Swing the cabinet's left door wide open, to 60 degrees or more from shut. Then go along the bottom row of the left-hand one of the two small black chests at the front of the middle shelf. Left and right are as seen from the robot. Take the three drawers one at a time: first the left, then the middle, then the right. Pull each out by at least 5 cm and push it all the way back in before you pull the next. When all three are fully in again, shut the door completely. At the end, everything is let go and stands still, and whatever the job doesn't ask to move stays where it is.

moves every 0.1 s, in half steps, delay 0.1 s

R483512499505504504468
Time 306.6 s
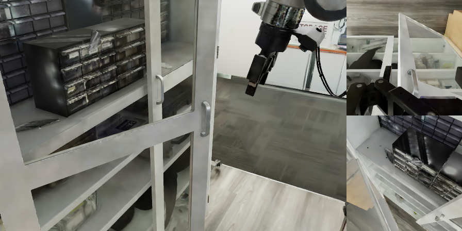C527 R550581441482598508449497414088e667500380

R465524496511508507468
R436546494520514514471
R414562494529520517481
R405576502534526521491
R402584508535532523500
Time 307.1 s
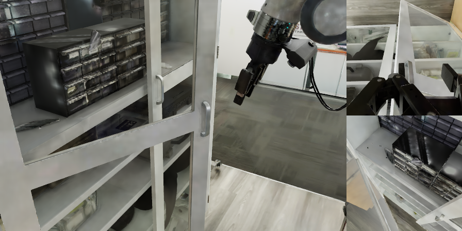C527 R539588439474594521442503418055e661499379

R413582522532534525500
R425578534527536528500
R445564552517532527500
R462552565510528524500
R475538571503520520500
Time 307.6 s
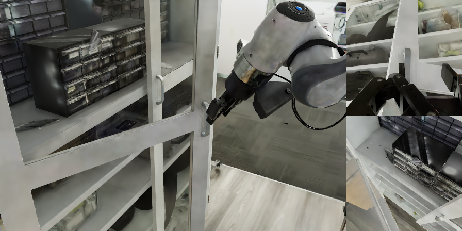C527 R526602445467584543426505433055e644497378

R477528570499514514500
R477518554499508510500
R471512541499504505500
R474504523
R477498512
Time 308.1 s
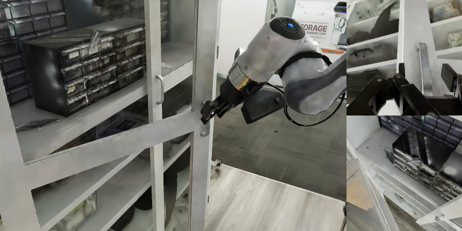C527 R524607454465582545422501438055e635497382

R483496506
R486496504
R489496505501500502460
R489496505501500502460
R491496505501500502460
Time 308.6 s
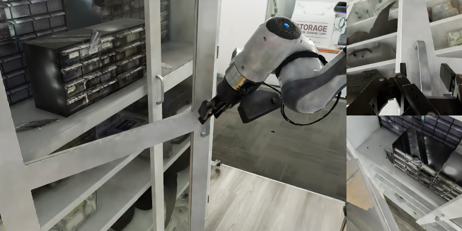C527 R523607455465582545422500438042e634497384

R495498503501500502460
R497500502501500502468
R500500500500500500477
R499500498500500500486
R501500497500500500486
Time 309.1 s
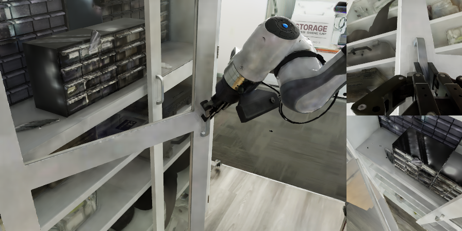C527 R522607455464582545422500438014e634497384

R501500497500500500486
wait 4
R502498496
R503498493
R511498484
R517496474500504500490
R528496453500508500490
R539496434500512500490
R552496405500516500490
R562496383500520500490
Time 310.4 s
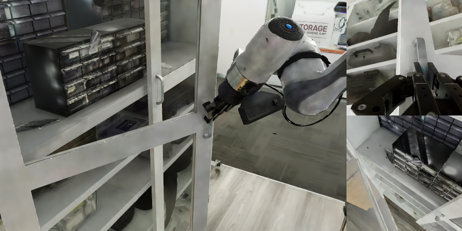C527 R525607450466582546419500441014e638498379

R571496359503522501490
R572496342503524501490
R568496330503524501490
R561496327503522501490
R551496326502520503490
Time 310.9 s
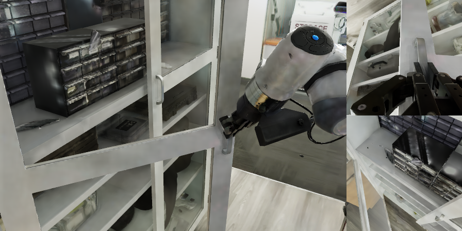C527 R537607426476582551410501457014e653503363

R543496329502520503490
R534496332499520503490
R528498334498522501490
R519498334497522499490
R513498336495524499490
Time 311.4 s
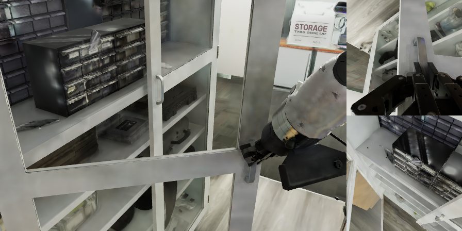C527 R544607396482580557405500470015e665509355

R504498345495522499490
R499498356493522497490
R496498378492520495490
R493498399492518495490
R493498427493514492490
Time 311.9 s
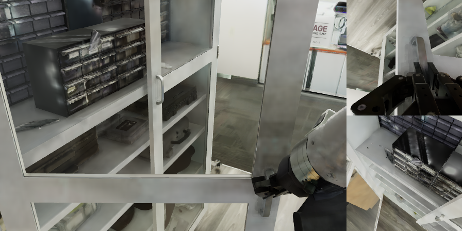C527 R544606371487580559402497481015e664510352

R494498448494510494490
R496498470494508494490
R497498483494504494490
R498498492494504494528
R497498495494502494528
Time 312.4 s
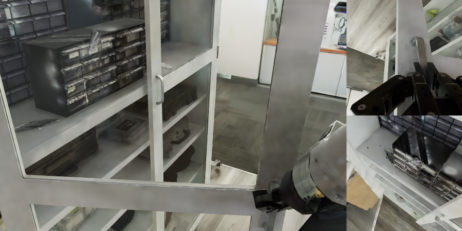C527 R544606365489580559401498485015e661510351

R498498497494502494527
R501500497496502493518
R505502497496502493509
R506502499499502494500
R506500499
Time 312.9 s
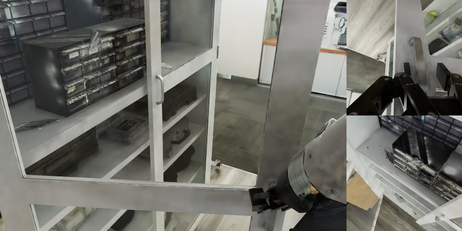C527 R543606365491582557401499486042e660510351

R504500500
hold
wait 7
R507490484500496500500
R514480466500494500500
R539464456501480497500
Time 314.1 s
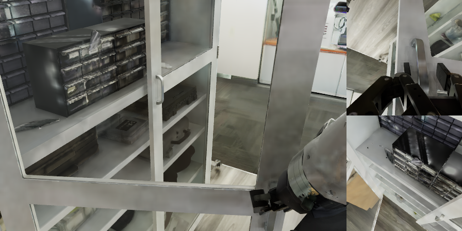C527 R544606363492582557401501486042e662510352

R559452455501466495500
R577444477502454492500
R590446502504444491500
R594452532504438488500
R594454551504436488500
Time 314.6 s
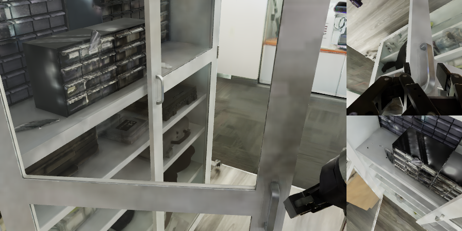C527 R556597357484583554409509459042e677511360

R584454573503434486500
R575454585504432484500
R556456604504432479500
R543456617504432476500
R520458633506434475500
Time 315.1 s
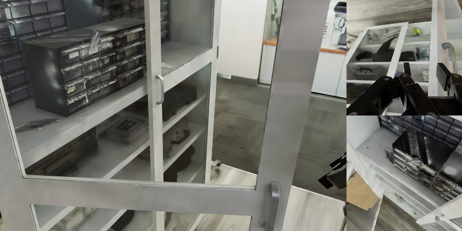C527 R568587370475586545436520426042e698517377

R503462641508436474500
R485470645509436476500
R472476643510436478500
R453486638510434482478
R437492634511434487478
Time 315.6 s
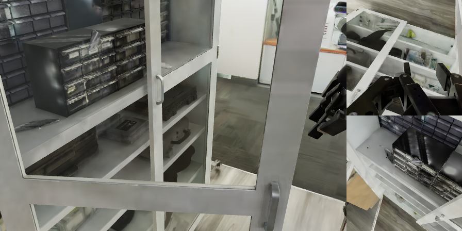C527 R566578396472589537473530409039e703520388

R413502630513436487482
R395512624516440488491
R371522611519446486500
R353528601523454484500
R337532590525462483500
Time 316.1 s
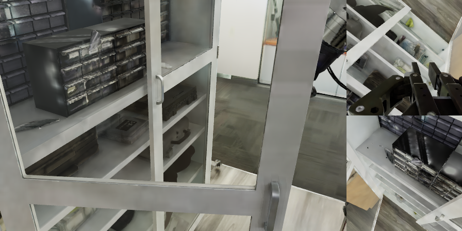C527 R551575419464587534508539408020e692512391

R324538581527468483500
R315544573531472486500
R309548567534474491500
R305550560537476499500
R302550552538476505500
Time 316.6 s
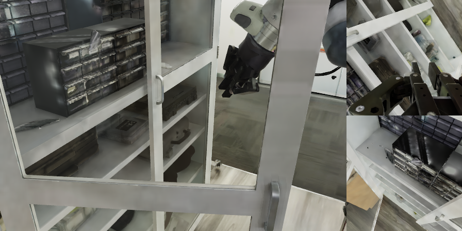C527 R523577434463581545525555421020e662498393

R306552543540476511500
R308552535537476515500
R313554527537476519500
R315554523535474523500
R319556518534472526500
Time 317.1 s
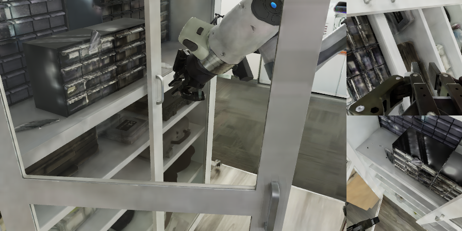C527 R493581446451561562527578444020e632498397

R323558514533470527500
R326560510533468527500
R326560507533466527500
R329562508535466528500
R330564505537466527500
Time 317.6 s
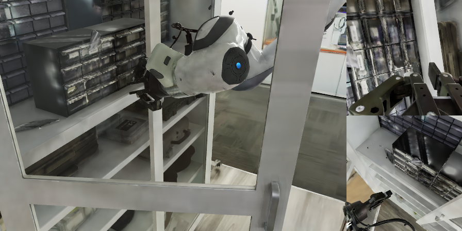C527 R465583454432533566518594472020e609506404

R344566497533466524500
R357568488530468522500
R390564480521474515500
R419560474512478509500
R439554469508480505500
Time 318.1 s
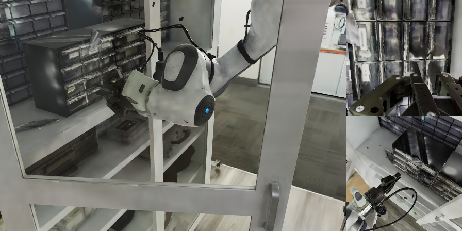C527 R444586460421508561505600494020e592518409

R451550466504482502500
R465550465502484499500
R475552463499486498500
R484554463498488497500
R489554462497488495500
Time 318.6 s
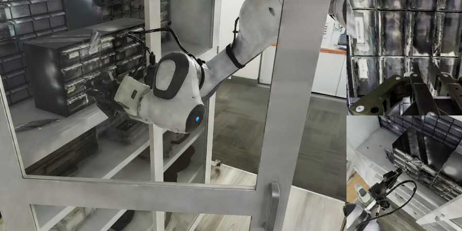C527 R439585461419502559502600498020e588522410

R491554461497488495500
R491554461496488493500
R492550467496492493500
R496536479497494495500
R498518489
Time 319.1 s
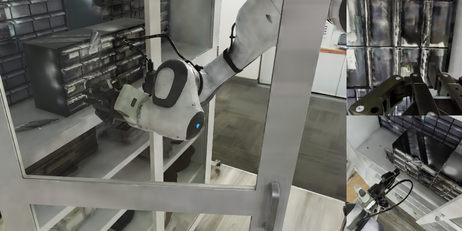C527 R438592456417504556503600497020e587523410

hold
R502496503
R502494503
R503494501
R502494499
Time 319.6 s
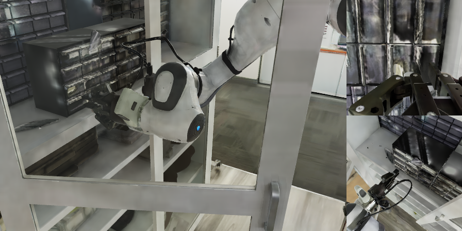C527 R437593456416505555504600497020e586524410

R503496498
R503496498
R503496498
R504496500
R504498500
R504500500
R504502500
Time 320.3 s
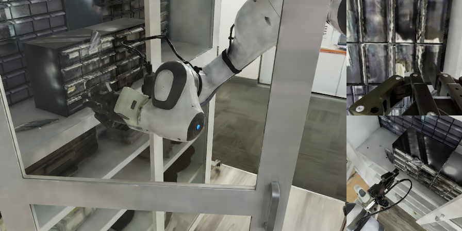C527 R437592456416505555504600497020e586524410

R504502500
R504502500
R504502500
hold
hold
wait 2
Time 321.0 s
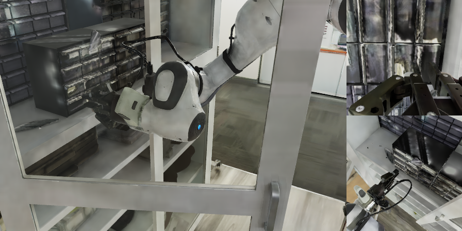C527 R438592456416505554505600497020e586523410

hold
R492500507
R487500513
R480500517
R474500518
R468502517
R464506517
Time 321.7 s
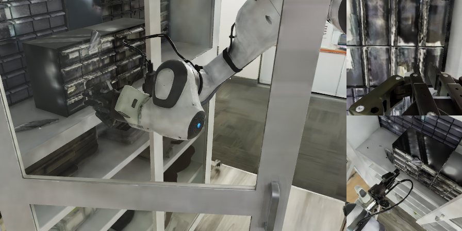C527 R437591457417505555504600497020e586524410

R462512518
R462514518
R467516515
R472516512
R476514510
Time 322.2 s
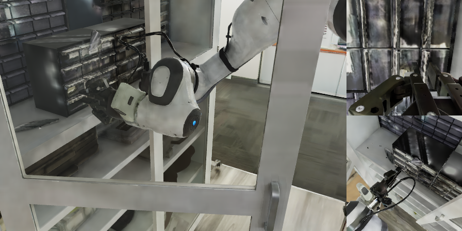C527 R435591459416505555503600497020e585526411

R477514509
R481510507
R484504505
R489500502
R496496500
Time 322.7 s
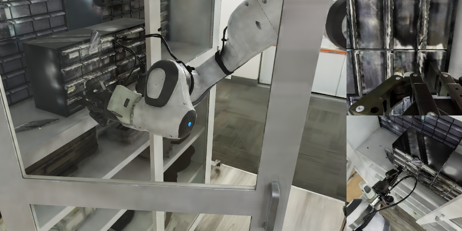C527 R432593460416505555504600497020e583528412

R499496498
R502496499
R502496499
R502496499
R503496498500502500480
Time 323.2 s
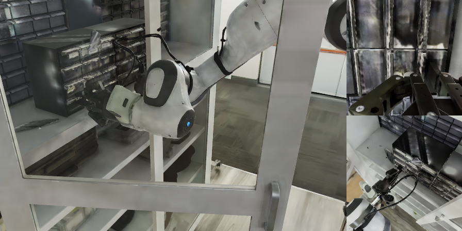C527 R432593460416505554504600497020e583529412

R508496498500502500480
R508498498500502500484
R509498499500502500493
R516498495500502500493
R523498491500502500493
R545498477
R568498466
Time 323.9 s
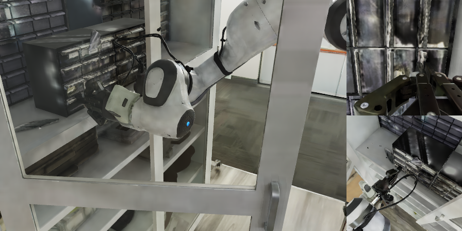C527 R432593459416506554505600497007e584527411

R590498452
R607498442
R609498441
R606498443
R581498456
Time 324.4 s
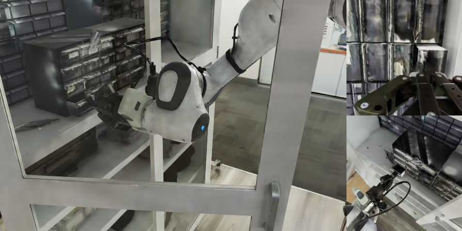C527 R442593453417506555505600497007e589521409

R557498470
R517498494
R487498513
R460498527
R436498541
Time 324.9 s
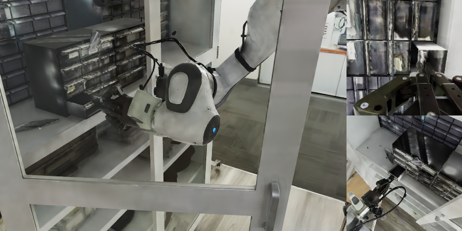C527 R445593452417506555505600497007e590519408

R429498545
R431498544e451554508
R443498537e460548503
R453496531
R468496524
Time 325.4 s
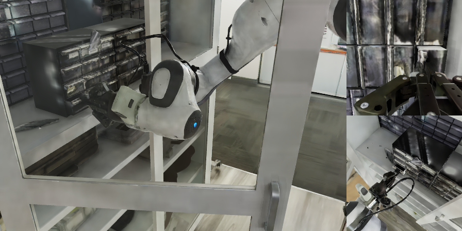C527 R434593458416506555505600496007e585526411

R476496519
R487496513
R494496509
R499496505
R502494503
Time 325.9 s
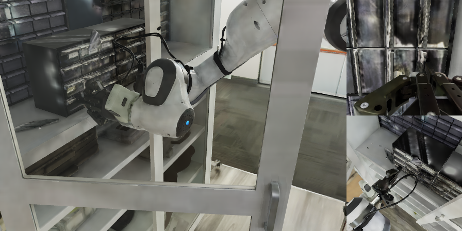C527 R432593460416506554505600496007e582529411

R502496503501500502514
R502496503501500502514
R502496503501500502513
R502494503
R502496503
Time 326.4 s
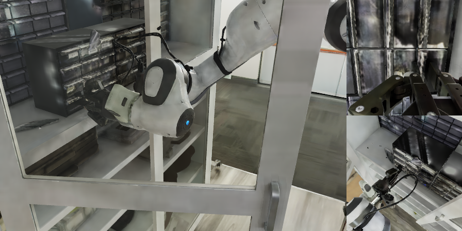C527 R432593460416506555505600497020e582529411

R502496503
R502496503
R501496502
R501496502
R501496502
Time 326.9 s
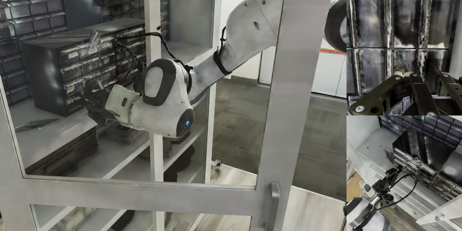C527 R432593460416506555505600497020e582529411

R501496502
R510496505500502500500
R521496508499502498500
R540496520
R561498531499506498500
R569502545498506497500
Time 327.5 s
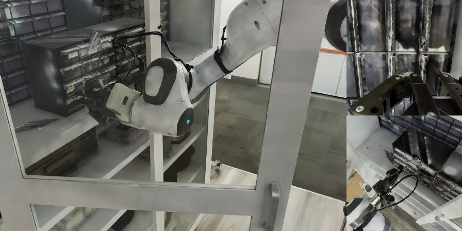C527 R434592463417506556504600496020e583528411

R572504550500506496500
R557506540
R544508530
R526506512
R513504499
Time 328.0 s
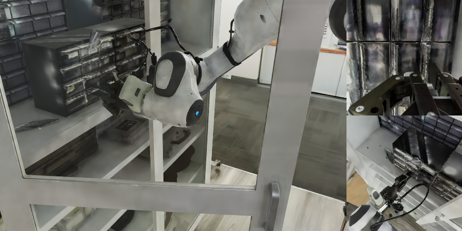C527 R441591474420506559505600496020e586525413

R506506491
R501506490
R498506492e496502493
R494506494e494504494
R493506492
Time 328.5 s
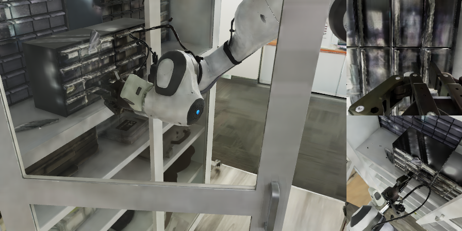C527 R441591474420506559505600496020e586525413

R493506492
R493506492
R493506492
R493506492
R493506492
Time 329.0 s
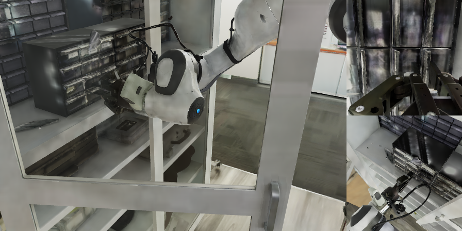C527 R441591474419507559506600496020e586525412

R493506492
R496506493
R497506495
R500506496
R502506499
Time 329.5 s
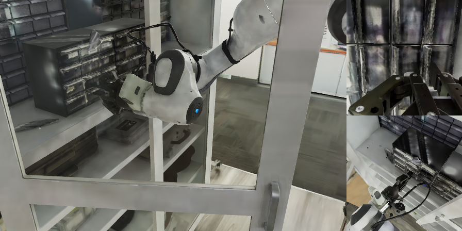C527 R440591473419507558506600496020e585526412

R503506501
R504504502
R504502502
R504502502
R504500502
R504500502
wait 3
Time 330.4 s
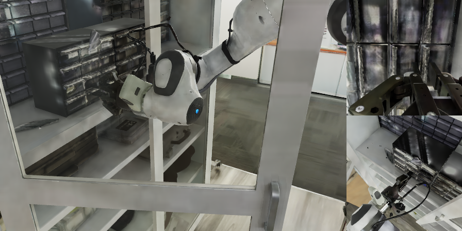C527 R440592474419507558506600496020e585526412

hold
hold
R505504497498502501480
R507506496498502501480
R507506496498502501483
R502500496501502502493
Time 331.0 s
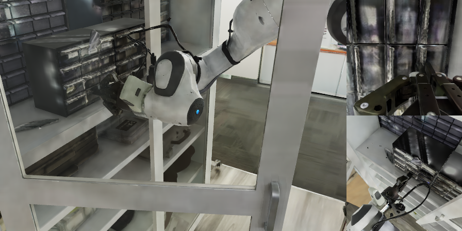C527 R440593474419508558507600495007e586525412

R509500492501502502494
R518500487501502502494
R541500475
R563500462
R582500450
R596500442
R596500442
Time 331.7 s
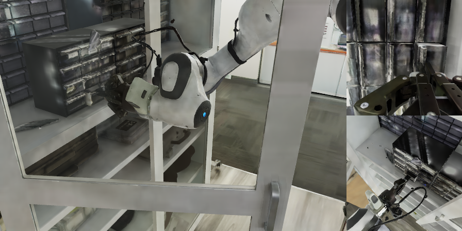C527 R447593470419507558506600496007e589521410

R592500444
R568500458
R544500473
R504500495
R472500515
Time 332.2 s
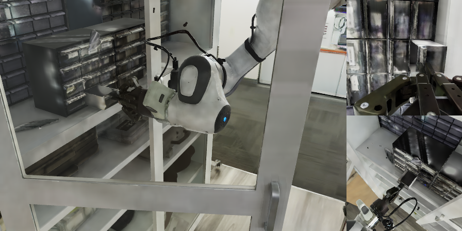C527 R455593465419508558506600495007e594515408

R446500530
R424500544
R417500548
R419500547
R431498540
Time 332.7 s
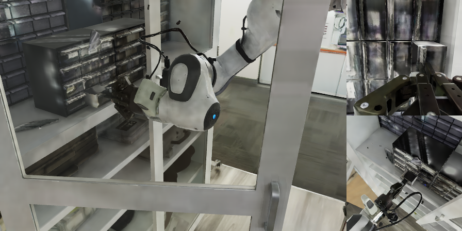C527 R447593469419508558506600495007e590520410

R441498534
R455498525
R465498519
R475498513
R482496509
